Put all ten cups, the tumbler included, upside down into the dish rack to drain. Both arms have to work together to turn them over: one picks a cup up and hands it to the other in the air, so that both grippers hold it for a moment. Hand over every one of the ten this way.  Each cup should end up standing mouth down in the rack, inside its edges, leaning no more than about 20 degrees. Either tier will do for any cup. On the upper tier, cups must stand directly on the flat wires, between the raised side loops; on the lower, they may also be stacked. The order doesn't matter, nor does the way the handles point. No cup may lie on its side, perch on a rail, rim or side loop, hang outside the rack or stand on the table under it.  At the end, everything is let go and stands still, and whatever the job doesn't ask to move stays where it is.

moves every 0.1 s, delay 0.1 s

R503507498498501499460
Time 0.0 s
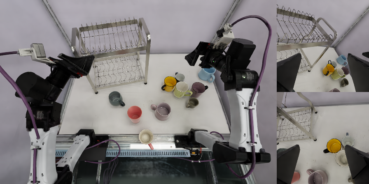C561 R562618362469532590593531521091 L443594341535483592576448461091

R506513496497503498460
R514533490492506496460
R522547485489509494485
R530559479486512491490
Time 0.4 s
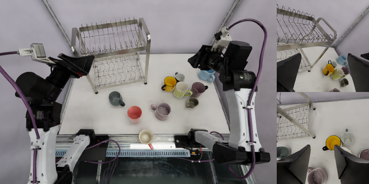C561 R563624362471537588593532518044 L443594341535483592576448461091

R534563477485513489500
R536566477484513488500
R537568477483513488500
R537568478483512487500
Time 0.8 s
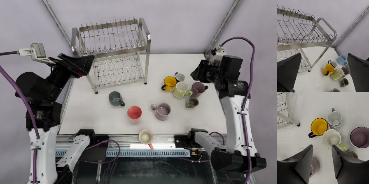C561 R571645355485554583597526501039 L443594341535483592576448461091

R537568477482511487500
R537567477482510487500
R537566477482509487500
R536562479483508488500
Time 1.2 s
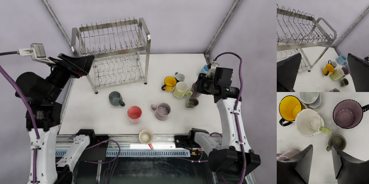C561 R581669347499572569598515485039 L443594341535483592576448461091

R535558483484507488500
R529543490488505490500
R523530495492503491500
R516512501498501493500
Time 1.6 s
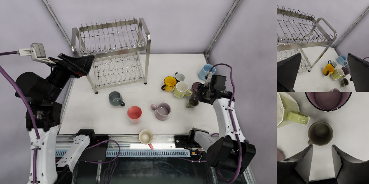C561 R589687340510584553597504476039 L443594341535483592576448461091

R511502504501500495500
R508499504502500496500
R507499503501499497500
R506500502
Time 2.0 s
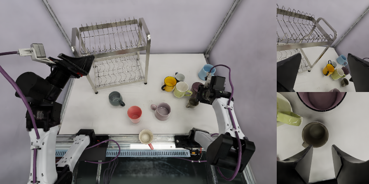C561 R591689340513584553597501475039 L443594341535483592576448461091

R505500502
R504500502
R502500501
hold
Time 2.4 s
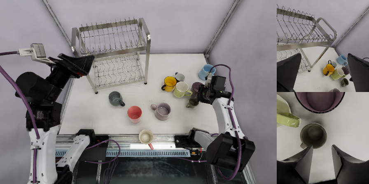C561 R592689340514584553597499476039 L443594341535483592576448461091

hold
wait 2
R502505500
R504511501
R505521503
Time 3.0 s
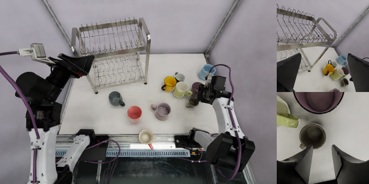C561 R593690340514584553597498476039 L443594341535483592576448461091

R504526505
R503525508
R502520510
R502513512504499500500
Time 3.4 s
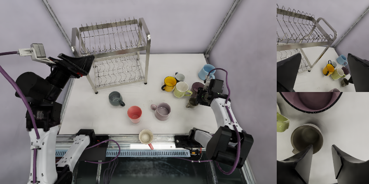C561 R594698340515585550597498475039 L443594341535483592576448461091

R501510511504499500500
R500508509503499500500
R500507508
R499506506
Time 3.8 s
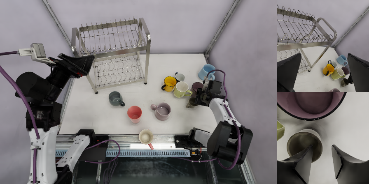C561 R595702342516584551597497475039 L443594341535483592576448461091

R499507506
R498508505
R498507504
R498504503
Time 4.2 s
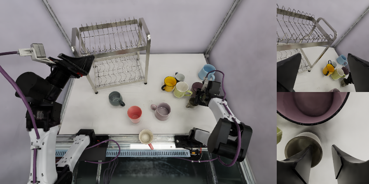C561 R595705343516584552597497475039 L443594341535483592576448461091

R498500503
R497499503
R497500502
R497500501
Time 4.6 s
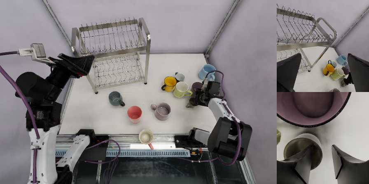C561 R596705343516584552597497475039 L443594341535483592576448461091

R497500501
R498500501
R498500500
R498500500
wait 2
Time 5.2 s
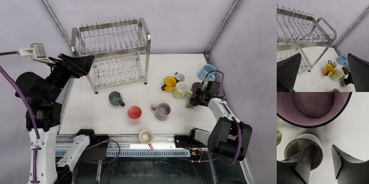C561 R595705343515584553597498476039 L443594341535483592576448461091

hold
hold
R499500500500500500461
R500500500500500500461
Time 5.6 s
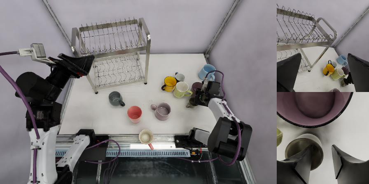C561 R595705343515584553597498476025 L443594341535483592576448461091

R500500500500500500475
R500503496499501500492
R500502497499501500492
R500502497499501500492
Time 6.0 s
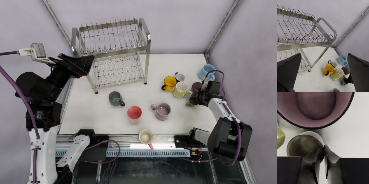C561 R595705344514583554597499476008 L443594341535483592576448461091

R500496497 L506506500495503498500
R500489497 L511512499491505496500
R496470497500498499492 L526529499478512491500
R493452497501495499492 L539542498467517487500
R482430501506484495492 L549554497457519484500
R472415507513474492492 L553559495451520483500
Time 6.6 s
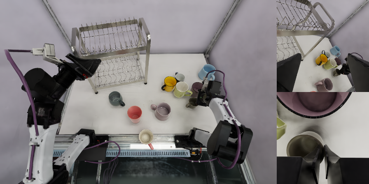C561 R594700341513585551597499478008 L450603342545498589568435465091

R458418504516462489492 L554560492447518484500
R448427498517455488492 L553558489445516485500
R443440496518451487492 L555555487445514487500
R441447496520449486492 L556553484444512488500
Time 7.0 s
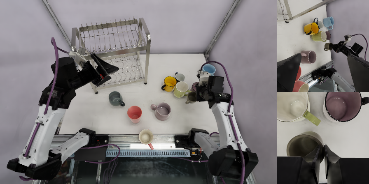C561 R580678341498575567598487517008 L469627343563540567553415500091

R440451499524449485492 L555550483445510491500
R440451501528449484492 L553546483446508494500
R439453503532450485492 L542529484458505495500
R439456504534451486492 L531517486468503496500
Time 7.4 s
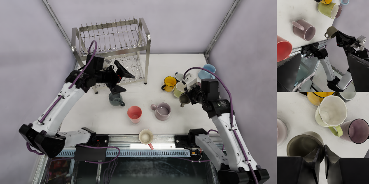C561 R565670339475566571578471555008 L484645342568564536552423538091

R439461505537452487492 L517501487481502496500
R438464505539453488492 L509489490491501495500
R437463505543454490492 L506485492496502495500
R435459505546454492492 L505487492498502496500
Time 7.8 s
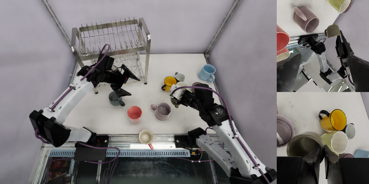C561 R546667337445552566535443574008 L489650340569569522551432553091

R434456505549455495492 L504488492499502496500
R432453504551455497492 L504488493499502497500
R431451501554456500492 L503489494500502497500
R429450499555456502492 L502491495500502498500
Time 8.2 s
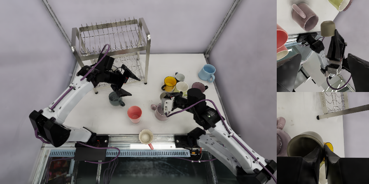C561 R531665337425539554503421561008 L489649339570568521550432554091

R431450496556458505492 L501495497
R433446494557459508492 L500498498
R446445493550466511492
R459444491544472513492
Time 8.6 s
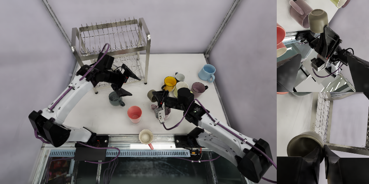C561 R512665338409527532482406527008 L490647338571567519550432553091

R475445491533481513492
R485452491525488511492
R491462492517492509492
R494468494513495507492
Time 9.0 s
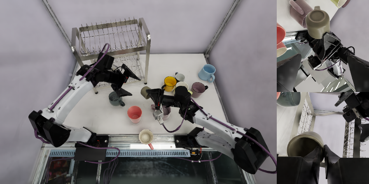C561 R505659337404515521485401502008 L490647338571567519550432553091

R495472495511496506492
R496474496509496506492
R496476496508497506492
R498479498506498505492
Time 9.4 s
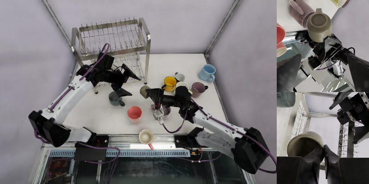C561 R504656336403512519487401497008 L490647338571567519550432553091

R499484500505499503492
R500489501503500502492
R500491501
R501493502
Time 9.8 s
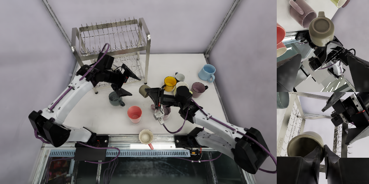C561 R503653335402508517490401492008 L490647338571567519550432553091

R501496502
hold
R500502502
R500503501
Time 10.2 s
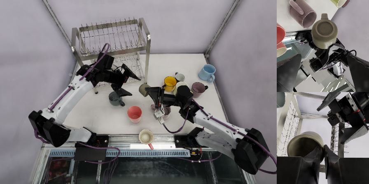C561 R503651336402507517492401491008 L490647338571567519550432553091

R500503501
R501503502 L503500508502499502500
R500503501 L506501515504497503500
R500503501 L514507519503497505500
R500503501 L521519521501497507500
R500503501 L526528520499497505500
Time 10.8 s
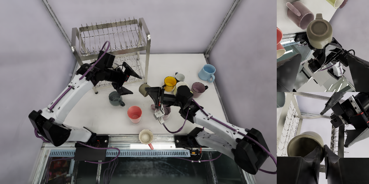C561 R503651336402507517492401491008 L493646340570568521552431551091

R500503501 L526530518500497503500
R500503501 L519523515501496501500
R500503501 L516523513500496501500
R500503501 L513526512499496502500
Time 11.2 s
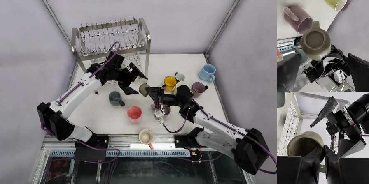C561 R503651336402507518492401491008 L499650342569569522553431550091

R500503501 L513528511498497502500
R500502500 L509527509498497502500
L509524508498497502500
L509522508498497502500
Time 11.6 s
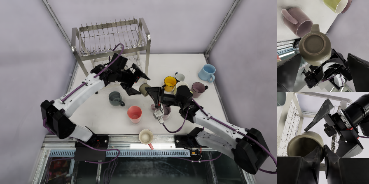C561 R504652336402508519491401491008 L502653343569569522553432551091

L508520508498497502500
R499500498 L506520505497498501500
R499499497 L504518502496499501500
R499499497 L503518499495500501500
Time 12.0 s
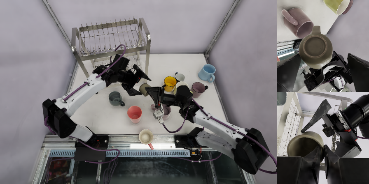C561 R504652337402508520490401492008 L503655343568570522553433551091

R499499498 L503518498494501501500
R499499498 L503518498495500501500
R499499498 L503518498495500502500
R499499498 L502517498495500501460
L502516499495500501460
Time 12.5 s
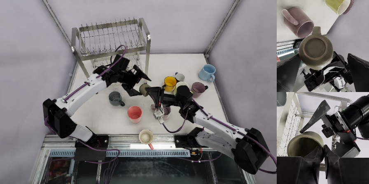C561 R504652336402508519491401491008 L503656343567571521554434552086

L504514501496500500460
R499500497 L507507504499500498460
R499500497 L507507504499500498460
R498500497 L507506504499500498460
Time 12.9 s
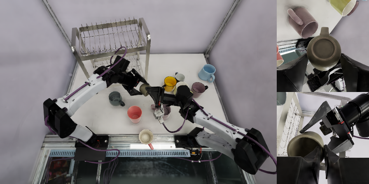C561 R504652337402508520490401492008 L502658342566573519555436554063

R498499497 L506505503
R498499497 L506505503
R498499497 L506505503
R498499497 L506505503
R498499497 L506505503
R498499497 L506505503
R498499497 L506505503
R498499497 L506505503
R498499497501498500522 L506505503
R498499497501498500522 L506505503
R498499497501498500520 L506505503
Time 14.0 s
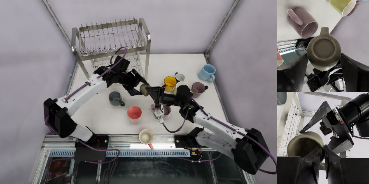C561 R504652336402508519491401492018 L503658342566573519555436554063

L503502501
L503499502
L503499502
L503499502
R502499498 L503499502
R504499495 L502499502
R515499484 L502499502
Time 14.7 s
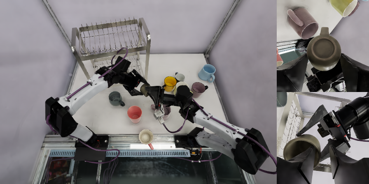C561 R504652336402508518490401492030 L503660342566573518555437555063

R526499473 L502499502
R537504468495503500508 L495502506509501501490
R541512468489505499508 L485507512517501503490
R540521484474512498506 L472512518531504506490
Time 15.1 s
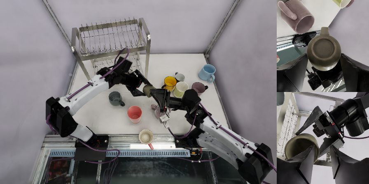C561 R512644326402502519496401485037 L506660341570569517554433551063

R540539503458520495500 L464506519544508506490
R539556521442528494500 L462492520556511506490
R542556528437533495500 L463484522563512506490
R547549527438538499500 L464483526566510508490
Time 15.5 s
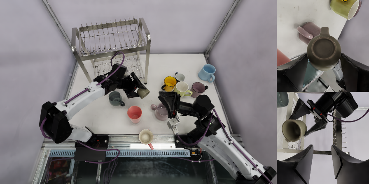C561 R521646324404507528496401510037 L498667343568566532561425526063

R550547526439541501500 L464486529567508511490
R551548523440543504500 L463487531567504515490
R552549522440544506500 L463484532567501517490
R553549520442546507500 L462480533568497518490
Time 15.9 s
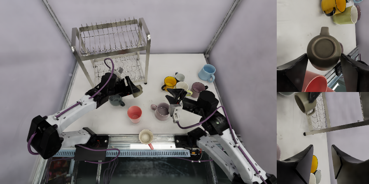C561 R532651331416522550510417554037 L488671347567548557568430478063

R553546517445547509500 L461477534568494519490
R552543514449548511500 L460474535566490520490
R553540511452549512500 L460471534564487520490
R553538510454551512500 L466465530555486516490
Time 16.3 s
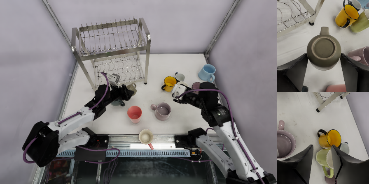C561 R546660339439545566548455575037 L477677352560522577579469447063

R553535509457552513500 L472462526545487512490
R552533507460554513500 L480461520532489507490
R553532505462556512500 L485462515523492503490
R553531504465557512500 L488469511516493501490
